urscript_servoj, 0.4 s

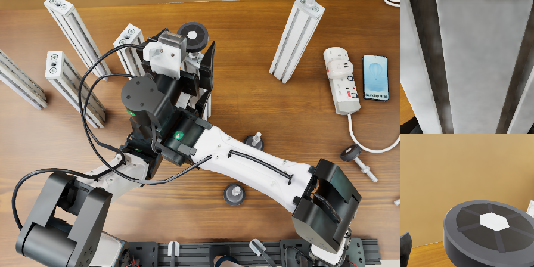R joints 58 111 91 17 81 -3, 393 55 357, 92 -39 -1, -39 -92 9, 94. L joints -23 92 32 48 12 2, 391 41 178, 79 -58 -19, -59 -81 1, 60. Camera 28 32 911, 31 1 -95, -2 -100 -2
servoj([1.0060, 1.9435, 1.5919, 0.3011, 1.4108, -0.0442]) # right
rq_move(2) # right
servoj([-0.4049, 1.6094, 0.5582, 0.8443, 0.2180, 0.0361]) # left
rq_move(92) # left

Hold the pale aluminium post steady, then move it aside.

servoj([0.8935, 1.5935, 1.2141, 0.3672, 0.6323, -0.0061]) # right
rq_move(1) # right
servoj([-0.4049, 1.6091, 0.5582, 0.8430, 0.2223, 0.0412]) # left
rq_move(137) # left
